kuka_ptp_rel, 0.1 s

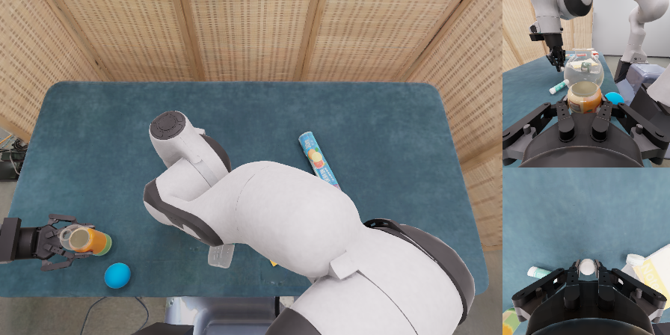R joints 21 36 20 -105 -15 137 7, 492 160 55, -4 0 -100, -6 -100 0, 29. L joints 38 26 17 -131 -46 89 123, 308 409 98, 16 -92 -36, -98 -18 0, 56. Camera 251 -15 857, 35 2 -93, 8 -100 0

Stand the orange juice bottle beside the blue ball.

R: PTP_REL {A1 0.04, A2 0.35, A3 -0.08, A4 0.09, A5 -0.09, A6 0.20, A7 -0.06}
R: GRIP(0.1)
L: GRIP(16.5)
